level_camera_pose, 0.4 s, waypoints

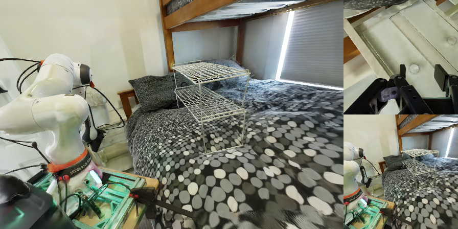R -669 589 990, 16 39 91, -55 80 -25, 47. Camera 484, -6 44 90, 99 14 0
R333647498516539591445580475047

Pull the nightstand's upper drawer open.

R330652516515541590445579473046
